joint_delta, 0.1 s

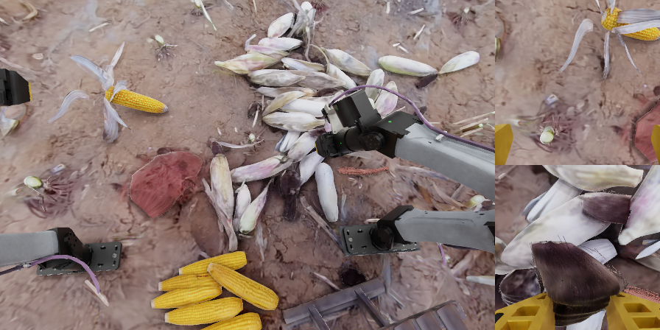R joints 29 73 44 -37 5 14, 256 -275 356, 40 13 -91, 24 -97 -3, 30. L joints 13 79 101 -84 5 10, 280 449 576, 48 1 -88, 2 -100 0, 93. Camera -81 -1 991, 41 -6 -91, -7 -100 4

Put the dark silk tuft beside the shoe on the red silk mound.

R577529526556534563497
